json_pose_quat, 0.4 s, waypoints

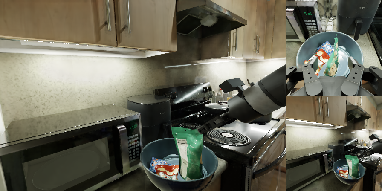R 411 41 269, 77 3 -64, 5 -100 0, 61. Camera 171 466 450, 81 -57 -14, -58 -81 -5
{"arm": {"position": [0.411, 0.041, 0.269], "rotation": [0.008, -0.905, -0.022, -0.425], "gripper": 0.061}}

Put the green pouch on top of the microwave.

{"arm": {"position": [0.463, 0.043, 0.226], "rotation": [0.004, -0.906, -0.013, -0.424], "gripper": 0.051}}
